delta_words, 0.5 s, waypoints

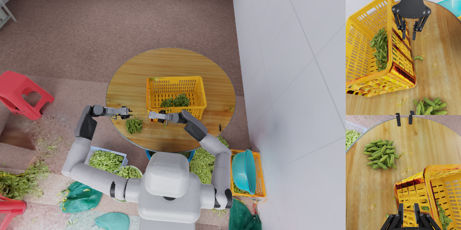R -76 1085 627, -54 71 46, 14 -46 88, 18. L -268 1082 646, 61 70 37, 0 46 -89, 18. Camera 1309, 2 86 51, 100 -2 0

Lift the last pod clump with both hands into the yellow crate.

R left 84 down 111 near 36 tipnear 8 close 1 L left 94 down 113 near 38 tipnear 9 tipleft 1 close 1
